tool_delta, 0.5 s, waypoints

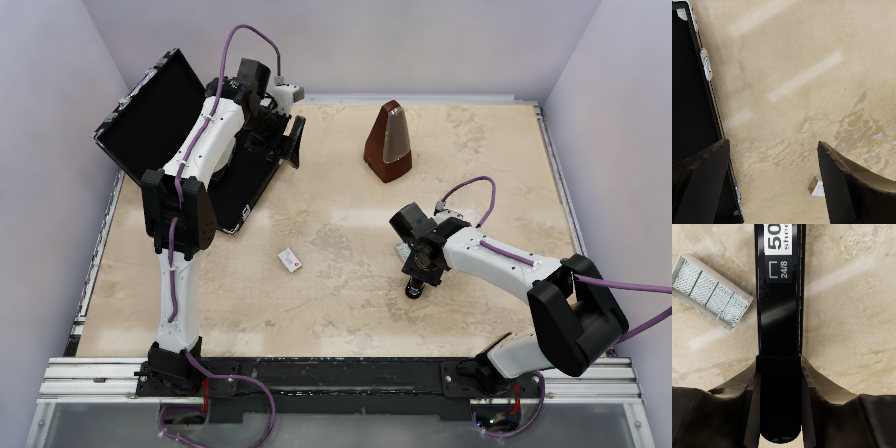R 186 922 374, 16 93 33, 90 0 -44, 25. L -124 832 627, 40 88 25, 84 -24 -48, 72. Camera 955, 0 88 48, 100 0 0

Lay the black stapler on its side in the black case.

R515502464499501501475 L499526484492501497500
